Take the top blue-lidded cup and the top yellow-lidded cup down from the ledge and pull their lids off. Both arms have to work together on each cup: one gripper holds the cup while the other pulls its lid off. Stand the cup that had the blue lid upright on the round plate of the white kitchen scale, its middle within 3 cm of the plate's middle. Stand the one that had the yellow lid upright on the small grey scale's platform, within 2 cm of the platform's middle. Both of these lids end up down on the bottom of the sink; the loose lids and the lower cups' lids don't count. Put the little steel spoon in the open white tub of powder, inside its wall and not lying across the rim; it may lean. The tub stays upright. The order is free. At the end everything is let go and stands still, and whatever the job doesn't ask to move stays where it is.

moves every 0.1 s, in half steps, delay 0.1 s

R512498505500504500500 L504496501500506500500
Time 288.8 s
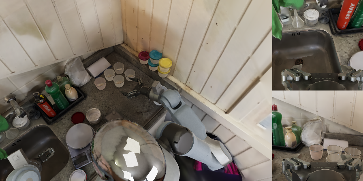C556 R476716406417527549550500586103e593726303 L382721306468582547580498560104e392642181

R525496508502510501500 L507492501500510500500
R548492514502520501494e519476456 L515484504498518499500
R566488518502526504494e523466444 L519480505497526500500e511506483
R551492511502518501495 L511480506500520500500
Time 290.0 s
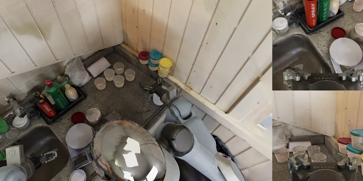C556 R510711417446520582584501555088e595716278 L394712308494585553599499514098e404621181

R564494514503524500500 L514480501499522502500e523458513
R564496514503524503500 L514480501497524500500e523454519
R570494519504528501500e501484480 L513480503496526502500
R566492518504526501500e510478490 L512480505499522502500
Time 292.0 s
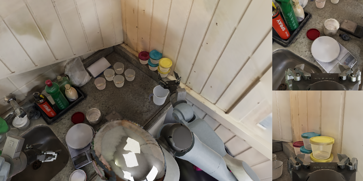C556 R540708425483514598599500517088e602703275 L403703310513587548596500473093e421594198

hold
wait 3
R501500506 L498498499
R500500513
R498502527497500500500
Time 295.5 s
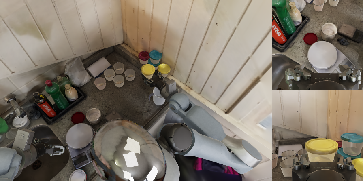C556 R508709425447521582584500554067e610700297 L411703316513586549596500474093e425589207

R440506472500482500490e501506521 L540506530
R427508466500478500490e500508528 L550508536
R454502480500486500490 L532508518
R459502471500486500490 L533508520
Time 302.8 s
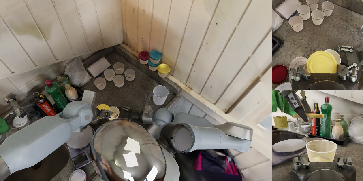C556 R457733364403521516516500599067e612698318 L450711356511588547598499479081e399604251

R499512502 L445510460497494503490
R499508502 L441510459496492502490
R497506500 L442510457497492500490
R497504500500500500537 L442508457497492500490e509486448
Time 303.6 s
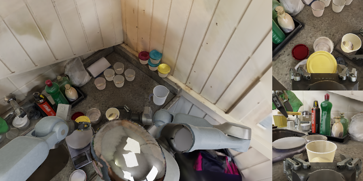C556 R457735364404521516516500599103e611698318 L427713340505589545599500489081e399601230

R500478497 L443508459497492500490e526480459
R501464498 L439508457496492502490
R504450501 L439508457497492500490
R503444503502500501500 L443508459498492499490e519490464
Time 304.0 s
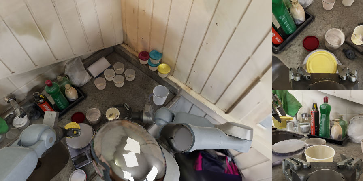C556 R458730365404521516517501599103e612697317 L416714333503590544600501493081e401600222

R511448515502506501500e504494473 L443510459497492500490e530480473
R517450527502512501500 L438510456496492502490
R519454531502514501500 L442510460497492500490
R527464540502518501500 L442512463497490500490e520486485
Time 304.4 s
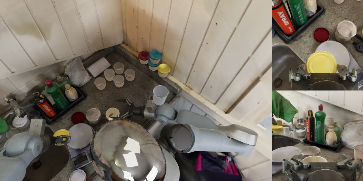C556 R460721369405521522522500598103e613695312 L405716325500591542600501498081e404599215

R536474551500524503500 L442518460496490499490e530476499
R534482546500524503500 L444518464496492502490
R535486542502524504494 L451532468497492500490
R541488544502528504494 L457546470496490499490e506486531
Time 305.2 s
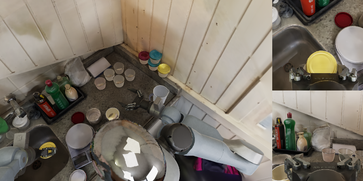C556 R477714389418514555556500583095e611698293 L386731312496593535599500511081e405597221

R537490541503524505495 L474564478493492499490e479510550
R537488543505526507500e477530465 L477568484493492499490e477514556
R537492541503524505500e476534467 L480566483493492499490
R537492541503524505500 L485570487494494498490
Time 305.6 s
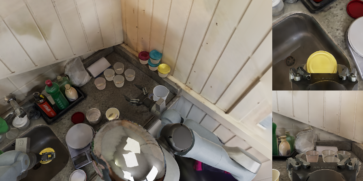C556 R484712398429510569570500572091e607702287 L382744309495595531599500516081e400601229

R541492547503528503500 L486574491496494499490
R538494545503526503500 L488570495494496501490
R535492542502524501500 L493568499496496499490
R538494545499526502500 L493572502496496499490
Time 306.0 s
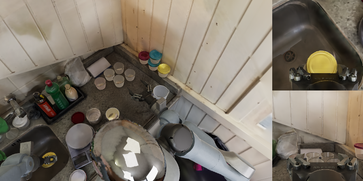C556 R493711408443508582582500557090e603709284 L380758308494596528598500520081e393608237

R537492543500526503500 L496572499
R535492542500526500500 L496572502497498500490
R538494545496526499500 L495574503496496499490
R535492542496524499500 L496570502
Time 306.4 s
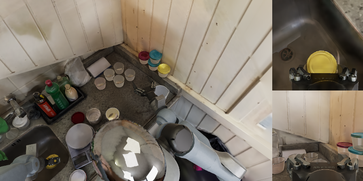C556 R501711416458509590591500542090e598716286 L379770308494596526598500522081e387617244

R538490545496526499500 L495570503497498500490e471558528
R541490547496528499500 L496574502e473562527
R534490541497522500500 L497564503498498499490
R535494542497524500500e475534552 L494558501
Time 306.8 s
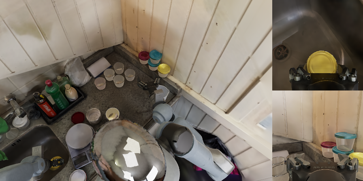C556 R510710426477513597597500523090e591727294 L379786308495597524597500523081e382629251

R541496547497528500500e475532562 L495554503
R532494542500522500500 L498548499499498502490
R526496534500518500500 L500534500
R523498529500516500500 L500524503
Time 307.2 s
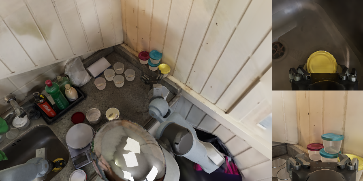C556 R518709434494515599600500506090e586732304 L378795308494597523597500525081e379636255

R518496525502514501500e499502546 L497518500
R515498520500512500500e513492544 L497514500
R510498516500508500500 L499512502
R508500512500506500500 L500510503
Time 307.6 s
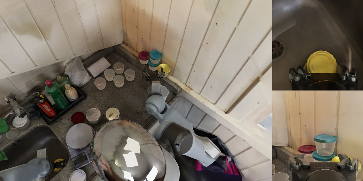C556 R522709438503514599600501497090e585733311 L378798309494597523597500525081e379639256

R508500509e512490526 L500508500
R506500508500504500500e520484529 L500506500
R506498508501504498500 L500506500
R504502508500504500500 L499506502
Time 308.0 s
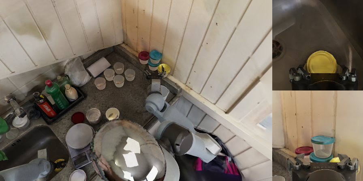C556 R523709440506514599600501494090e586732315 L378799309494597523597500525081e379640257

R504500508500506500500 L499506502
R503500505e514484527 L499504502
Re522480521
hold
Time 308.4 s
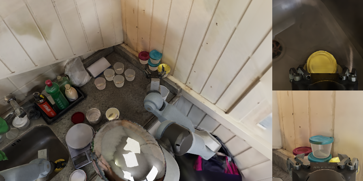C556 R524708441509514599600501491090e586731318 L378799309494597523597500525081e379641257

hold
hold
hold
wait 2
R501500506 L500500500500500500515
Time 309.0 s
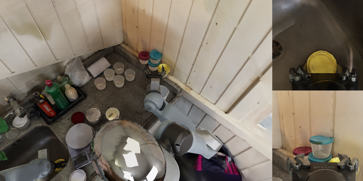C556 R524709441509514599600501491090e588730319 L378799309494597523597500525081e379641257

R503502513 L500500500500500500515
R503502528497500500500 L500500500500500500513
R504498539494500501500e510482545 L500500500500500500505
R506496549e512476554
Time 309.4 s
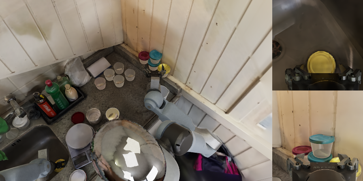C556 R524710445508517598600501492090e588729322 L378799309494597523597500525094e379641257

R511496553497500500500
R509504552494500501500
R510498547e506478546
R505498535497502500500e514472540
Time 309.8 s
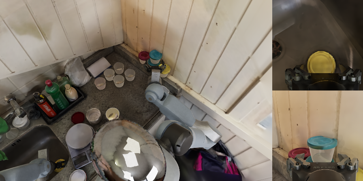C556 R525711455508520598600501492090e589726331 L378799309494597523597500525094e379641257

R507498524
R501498511500500500460 L501492498
R499498504500500500460 L501482498
R497492500500500500460e515478513 L501466498
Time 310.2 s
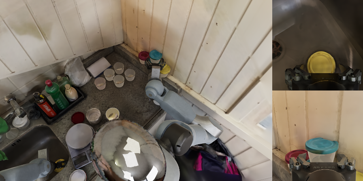C556 R526711458509521597600500491066e591722335 L378798309494597524597500524094e379639257

R497488497500498500460e520472517 L502458494500502500500
R487482487500492500460 L504448493
R478478477502486501460 L505440491501502498500
R459478461502478501490 L505434494503502500500
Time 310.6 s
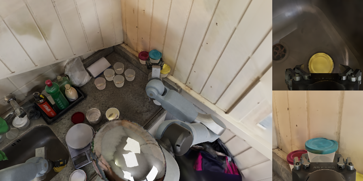C556 R524708456504521598600500496067e594718335 L378788309494597525597501523094e381631253

R451488449500474500490e539466472 L506432492
R460492457502482501490e534466481 L508452494501502498500
R460494457503484500490 L507458495e510470466
R451500449500482500490 L505456491501502498500
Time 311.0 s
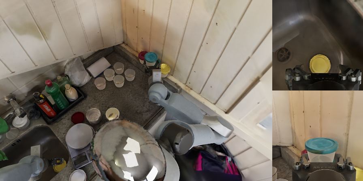C556 R516707448491521597600500510067e599714331 L378777308494596526598501522094e384622247

R446502443500480500490 L504446495
R467498465502488501490 L505468494
R465502464500488500490 L505470494
R456502453500486500490 L506460492501500498500
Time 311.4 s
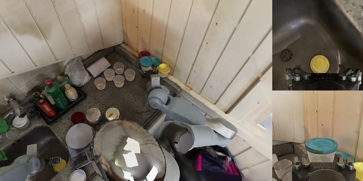C556 R509708440482521596598500518067e602712328 L379770308494596527598501520094e386617242

R445504441502482501490 L503448497
R462500461502488501490 L504468495
R463502459502488501490 L505468497500502500500
R454500452506484502490 L508460494
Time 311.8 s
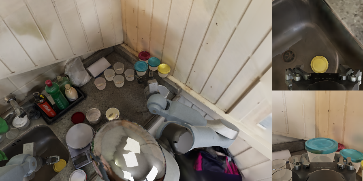C556 R500708431473519594596500528067e603710326 L379761308494596528598501520094e390612236

R445506441506482502490 L505450497503502500500
R465506461502488501490 L504468495e513484469
R463502459505488504490 L505468494501502498500
R454498452509484505490 L509460495501504498500
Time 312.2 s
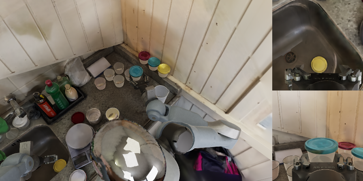C556 R492709423464516592593500536067e605709325 L379754308494596529598501518094e393608232

R445508441509480505490 L507450498
R464504462506488502490 L505470497503502500500
R465508461503488503490 L506468499
R454500452506486505490 L510460498503504500500e530472486
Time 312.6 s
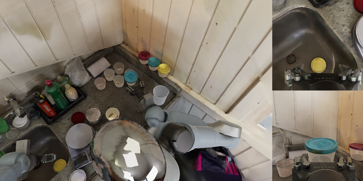C556 R484710414455510589589500545067e606707324 L380746308494595531599501516094e397604227

R446504443506482505490e495510496 L512450502503506500500e537466484
R464500462503488503490e495510496 L507470498
R467502465502488504490 L508470499503506500500
R456498453505486504490 L513462500504508501500
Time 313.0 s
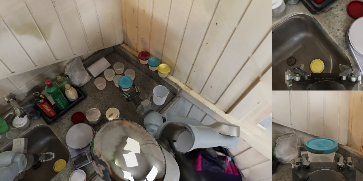C556 R475711405446505584584500554067e605708324 L382738309495594533599501512094e403598224

R446502443503482503490 L515452504506508499500e538472485
R464500465502488501490 L512470502504506498500e532474503
R464498465502488501490 L509470502503506500500
R454498452502486501490 L514464501503508500500
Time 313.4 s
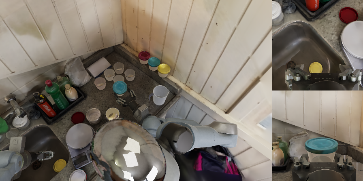C556 R467712396438504578578500562067e604710326 L384730310497593536600500507094e408595221

R446500443500482503490e484524500 L515454507504510501500
R465496464500488503490e489518494 L512472505503506500500
R467498465500490503490 L513472506503506500500e525484498
R456498453500486500490 L519464505504510498500e531480497
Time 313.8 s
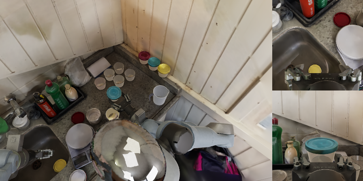C556 R459713387431503572572500569067e602713326 L386723311499592539600500501094e412592218

R448502444500482500490 L516456508506512499500
R465496464502488501490 L509474505503506500500
R465498464499488502490 L515480510503506500500
R456502456498486499490 L528478516503510500500
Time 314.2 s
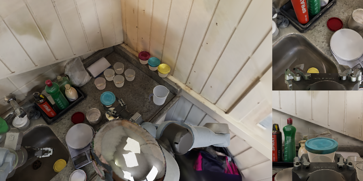C556 R451713378424504565565500576067e598717328 L389717313502591541600500495094e417590217

R448500447497482497490 L533474520506512499500e520488504
R466498466498488499490 L524486512503508500500e516488508
R467496465498490499490e478526492 L524490512501508498500
R456498453497486497490e469536490 L533486520503510497500
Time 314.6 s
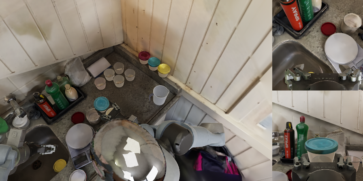C556 R443715370419507558558499582067e594721329 L394713317505590543599501488094e419588218

R448496444496482499490 L538484523504512498500
R467492465500488500490 L524490515503508500500
R465496464498490496490 L528492516501508498500
R456502453495486493490 L539492522501512498500
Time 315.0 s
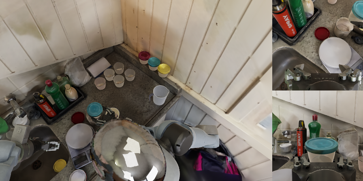C556 R435716361414511550550499587067e588727329 L400711321508589545598500482094e419588219

R446496443494482495490 L545490527504514498500
R467494465498488499490 L528494516503508500500
R467498465500488497490 L528496513501506498500
R459512456498486493490 L533496517501508498500
